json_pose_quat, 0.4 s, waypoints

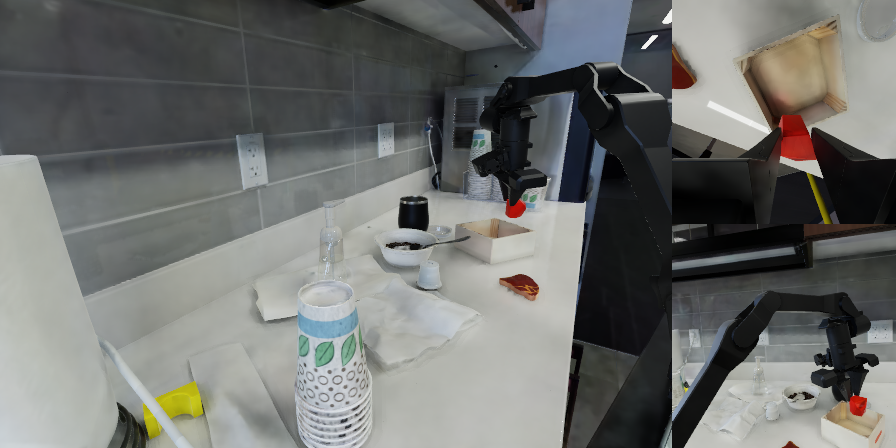R 354 -293 141, 4 -18 -98, 72 -68 15, 23. Camera 48 534 342, 71 -64 -29, -68 -74 -5
{"arm": {"position": [0.354, -0.293, 0.141], "rotation": [0.090, 0.916, 0.389, -0.017], "gripper": 0.023}}

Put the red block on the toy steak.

{"arm": {"position": [0.286, -0.157, 0.090], "rotation": [0.056, 0.810, 0.583, -0.024], "gripper": 0.016}}
